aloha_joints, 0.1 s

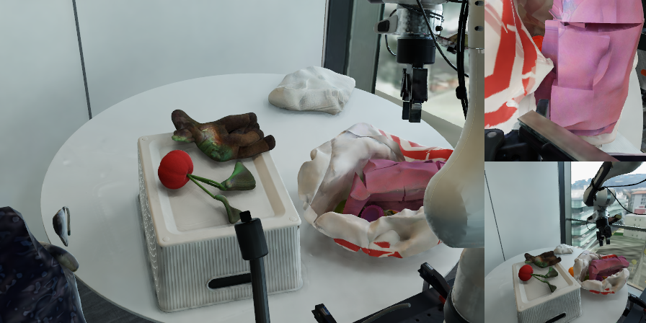R joints -9 22 -19 -108 10 101 -91, 452 -202 252, -40 24 -88, -76 46 47, 88. Camera -501 641 1017, 73 -36 -57, -44 -90 0
[-0.149, 0.393, -0.326, -1.878, 0.166, 1.769, -1.580, 1.00]

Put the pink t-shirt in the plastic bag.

[-0.152, 0.395, -0.322, -1.885, 0.167, 1.777, -1.582, 1.00]
